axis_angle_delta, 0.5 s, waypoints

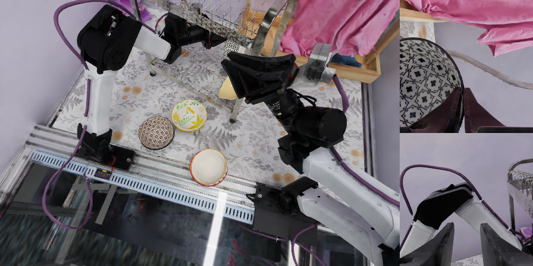R 170 -47 386, 30 76 58, 95 -28 -13, 24. L 488 2 166, 59 -81 -3, -5 -8 100, 3. Camera -135 -64 705, 39 11 -91, 26 -96 0

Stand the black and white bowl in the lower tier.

right position: 0.0 0.0 0.0; rotation: 0.66 -0.45 -0.60 0.6; gripper: 2.4
left position: -0.3 0.2 -0.6; rotation: 0.13 0.86 0.50 0.8; gripper: 0.0
